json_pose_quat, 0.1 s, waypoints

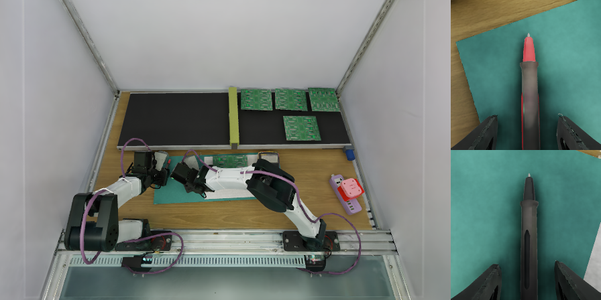R 252 137 18, 52 20 -83, 41 -91 4, 38. L 274 272 19, 54 -16 -83, -27 -96 0, 41. Camera -164 7 950, 51 0 -86, 0 -100 0
{"right": {"position": [0.252, 0.137, 0.018], "rotation": [0.044, -0.935, -0.206, -0.286], "gripper": 0.038}, "left": {"position": [0.274, 0.272, 0.019], "rotation": [0.042, 0.947, -0.132, 0.291], "gripper": 0.041}}

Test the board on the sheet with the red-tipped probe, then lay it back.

{"right": {"position": [0.255, 0.141, 0.019], "rotation": [0.063, -0.934, -0.200, -0.290]}, "left": {"position": [0.274, 0.271, 0.019], "rotation": [0.041, 0.946, -0.133, 0.293], "gripper": 0.040}}
